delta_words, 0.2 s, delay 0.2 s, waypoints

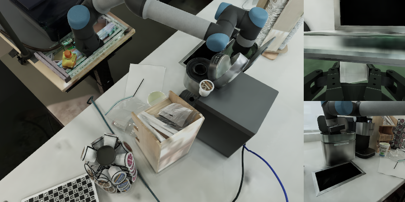R 387 985 696, -12 98 -15, 66 19 72, 38. Camera 1105, 1 89 46, 100 -1 0

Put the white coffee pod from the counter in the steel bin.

R up 2 away 1 tipright 1 open 14
